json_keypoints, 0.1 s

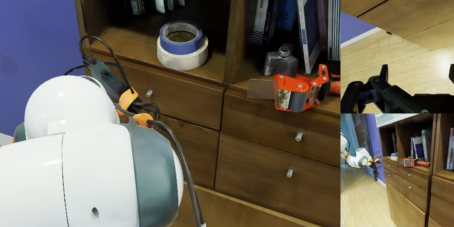R 538 289 219, 48 26 -84, -28 -86 -43, 83. Camera -158 -144 1062, 68 24 -70, 34 -94 0
{"arm": {"points": [480.4, 257.3, 319.4, 552.5, 332.7, 240.9, 523.5, 244.4, 196.9]}}

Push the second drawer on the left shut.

{"done": true}
